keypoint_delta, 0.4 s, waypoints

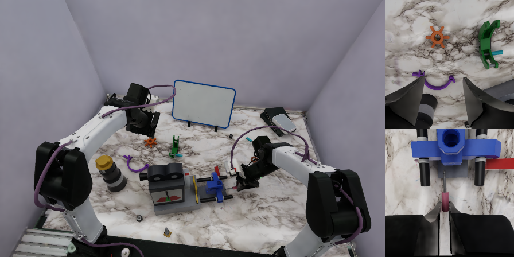R 204 755 321, -63 77 -12, -15 3 99, 10. L -173 656 507, 14 86 48, 96 0 -29, 60. Camera 810, 2 78 63, 100 -3 0

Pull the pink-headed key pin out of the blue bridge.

R501496508499501514501500493 L500500500504500499495499502
